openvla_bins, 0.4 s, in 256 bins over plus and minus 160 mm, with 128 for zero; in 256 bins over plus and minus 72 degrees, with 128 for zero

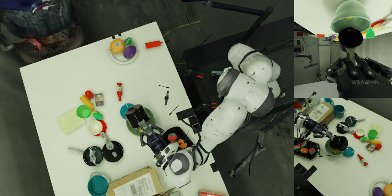R -15 139 1248, -54 -73 42, -83 54 -13, 26. Camera 1452, 0 -21 -98

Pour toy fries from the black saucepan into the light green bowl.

128 128 128 128 128 128 0
